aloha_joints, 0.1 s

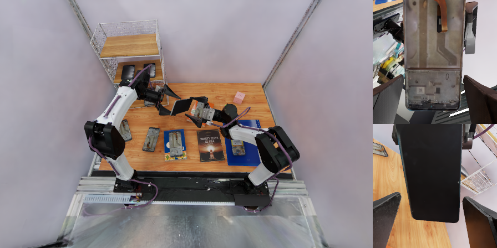R joints 28 95 45 64 -50 -33, 341 8 267, 18 97 16, 67 -24 70, 83. L joints -11 103 99 -65 65 -54, 316 75 308, -3 -92 -39, 53 -35 78, 76. Camera -114 11 864, 51 2 -86, 2 -100 -1
[-0.189, 1.799, 1.720, -1.143, 1.135, -0.949, 0.90, 0.495, 1.666, 0.792, 1.119, -0.875, -0.584, 0.99]

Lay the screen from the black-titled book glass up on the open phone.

[-0.193, 1.807, 1.729, -1.169, 1.144, -0.931, 0.73, 0.527, 1.725, 0.750, 1.277, -0.784, -0.706, 1.00]
